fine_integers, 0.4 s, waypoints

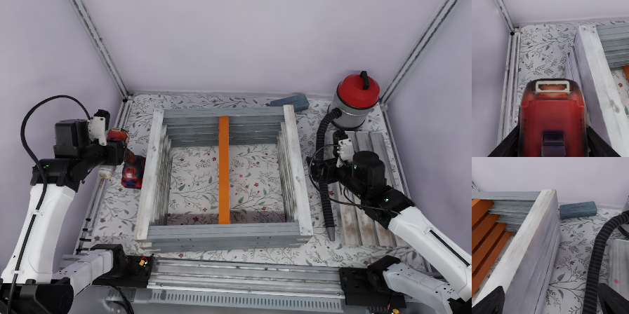R 321 -222 226, 79 41 -46, 38 -91 -16, 94. L 307 401 267, 71 -3 -71, -4 -100 0, 56. Camera -99 15 955, 49 3 -87, 5 -100 -1
32130,-22229,22584,-24095,-3634,-13970,9420,30663,40122,26652,28877,-657,11963,5601

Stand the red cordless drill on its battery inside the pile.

31605,-22112,23699,-23838,-4236,-13984,9420,31279,41742,34503,28199,-1072,14052,3598
